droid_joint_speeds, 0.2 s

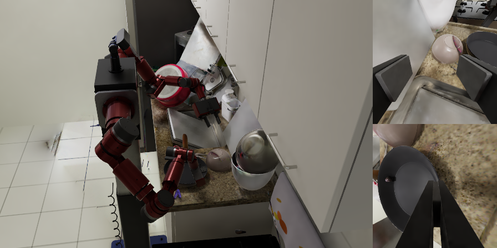R joints 139 -55 18 110 55 -65 -122, 357 -247 224, 20 43 -88, 21 -90 -39, 0. L joints -118 -82 137 -92 -47 54 25, 510 105 304, 27 -76 -59, -94 -34 0, 60. Camera 109 -1553 1459, 12 82 -56, 99 -14 0

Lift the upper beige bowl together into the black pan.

[-0.01, -0.04, -0.01, 0.05, -0.21, 0.00, 0.11, 1.00, 0.00, 0.00, 0.00, 0.00, 0.00, 0.00, 0.00, 0.23]
